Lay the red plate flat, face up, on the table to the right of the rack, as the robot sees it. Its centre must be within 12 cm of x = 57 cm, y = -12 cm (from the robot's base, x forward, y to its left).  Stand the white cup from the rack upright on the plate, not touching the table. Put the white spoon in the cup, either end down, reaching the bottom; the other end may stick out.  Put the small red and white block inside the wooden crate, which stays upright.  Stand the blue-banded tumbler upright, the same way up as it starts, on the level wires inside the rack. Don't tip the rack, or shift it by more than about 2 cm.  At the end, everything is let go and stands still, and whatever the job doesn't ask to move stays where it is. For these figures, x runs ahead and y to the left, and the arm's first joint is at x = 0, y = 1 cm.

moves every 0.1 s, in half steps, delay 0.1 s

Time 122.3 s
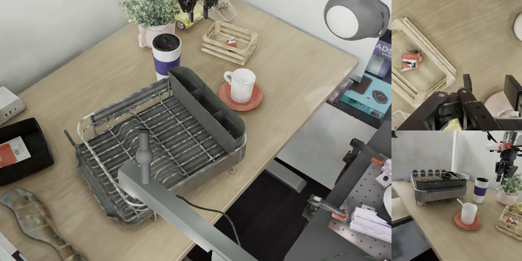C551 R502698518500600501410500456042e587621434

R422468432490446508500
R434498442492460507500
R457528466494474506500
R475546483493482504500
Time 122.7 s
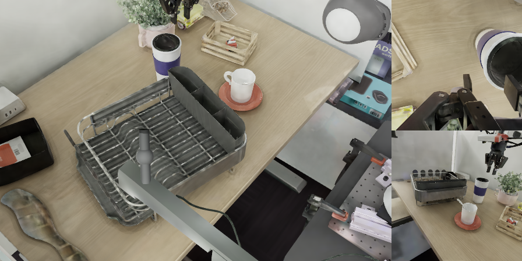C551 R490693507496600498422496438042e585621432

R487550500495488504500
R492546507497492503500
R492532509497494505500
R492520509497494505500
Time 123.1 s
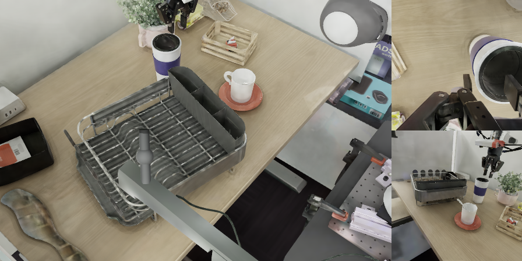C551 R490699506497600497423495436042e584622432

R492510509497494505500
R492506509497494505500
R492506509497496505500
R492506509497496505500
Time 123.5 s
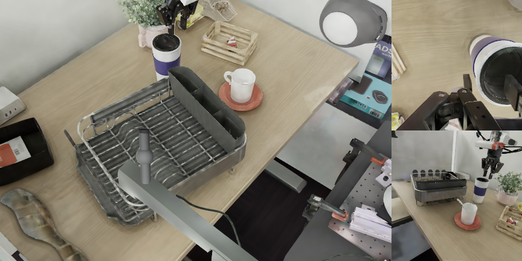C551 R490700506497600497424495435042e584623432

R492506509497496505500
R494504506
R493502504
R492500503
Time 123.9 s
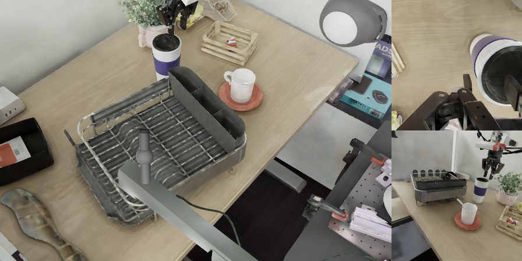C551 R490701507496600496425494434042e584623433

R492498501
R496498499
hold
hold
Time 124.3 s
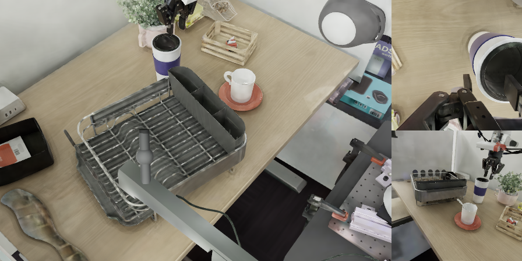C551 R489701507494600496425493434042e584624433

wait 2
R503522497
R503544497
R503560497
R504570499
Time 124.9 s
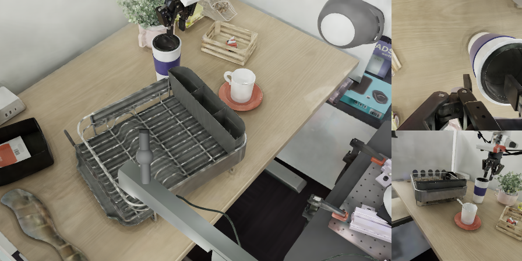C551 R489704507495600495425493434042e584626433

R503560497
R503548497
R503526497500500500478
R503512495500500500478
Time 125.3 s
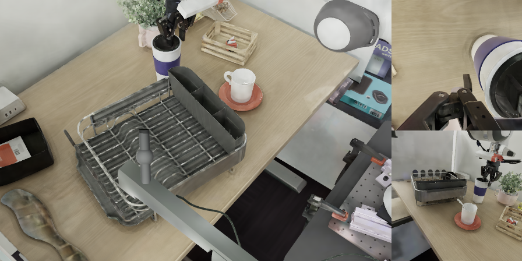C551 R489713507495600495425493434038e583628434

R503502497501500502482
R501500497501500502491
hold
R503500497
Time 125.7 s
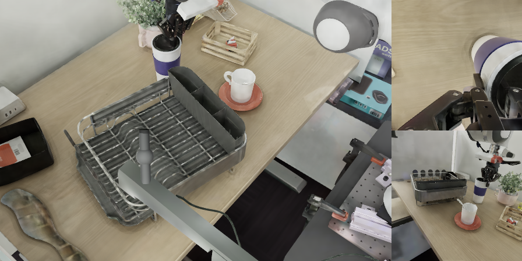C551 R488713507495600495425493434020e583628434

R505500496
R505500496
R506496494
R504494494
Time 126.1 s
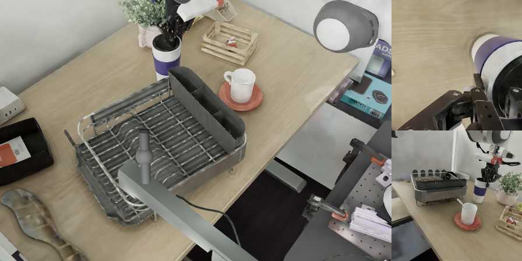C551 R488714507495600495425493434020e583628434

R505492496
R503494497500500500480
R502498499500500500480
R500500500500500500484
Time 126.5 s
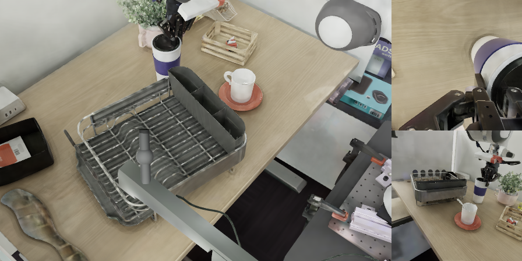C551 R489713507495600495425493434011e584627434

R499502503502500499489
R499502503500500500489
R499502503500500500489
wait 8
R498476501
R498450501
R491402492503500503490
R489358480506502504490
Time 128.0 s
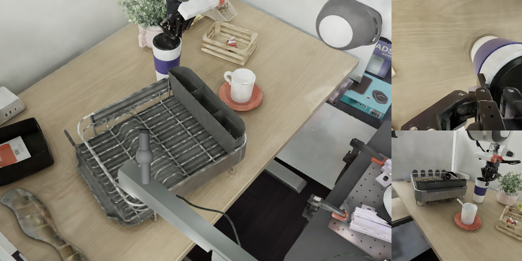C551 R488710507493600496425492434011e584624433

R487324462508502504490
R486308446508504504490
R484316417507506502490
R486334397504506501490
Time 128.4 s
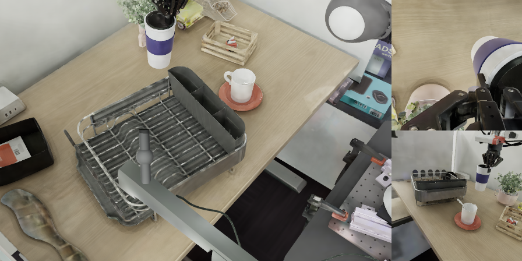C551 R483685503487599500426490433011e586616428

R491368368501506497490
R497396349501506496490
R517436332499506490490
R533466322498504488490
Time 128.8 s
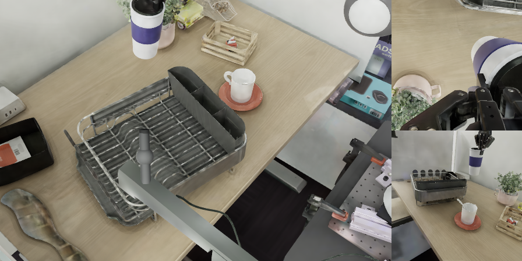C551 R477667484484599500427488433011e590605419

R559506326495504485490
R577536334496504482490
R581564365497504484490
R577580391500504487490
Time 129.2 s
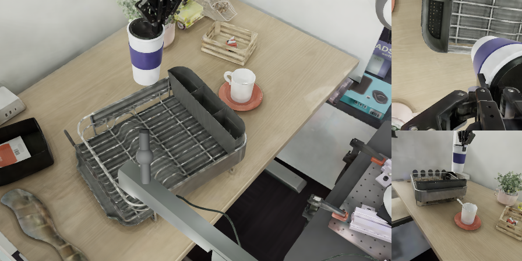C551 R482670459491599494427490433011e595596410

R562588433503504490490
R547588463504506494490
R533578487505506496490
R524568496506506498490
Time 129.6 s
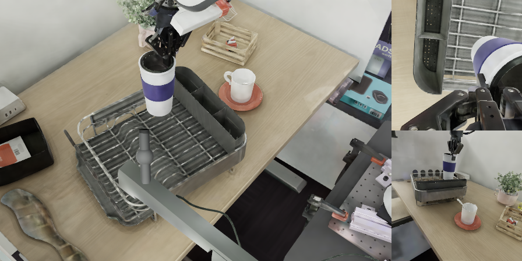C551 R488686450495600493427491433011e598592407

R516552499506506500490
R509544501506504500490
R505536503506504500490
R503532503506504498490
